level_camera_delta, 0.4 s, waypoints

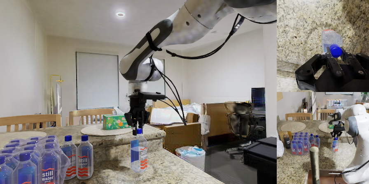R -6 170 689, -1 100 -3, -75 -3 -66, 29. Camera 360, 0 -1 100, 100 2 0

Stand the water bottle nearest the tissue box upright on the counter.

R502494432504503498471
